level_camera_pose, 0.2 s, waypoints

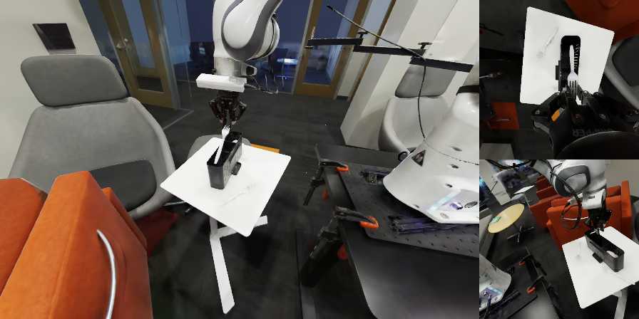R -35 275 554, -1 100 -7, -96 0 28, 21. Camera 468, 2 61 79, 100 -3 0
R491569389499600493404500528021

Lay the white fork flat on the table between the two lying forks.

R492561390496599486404500526000
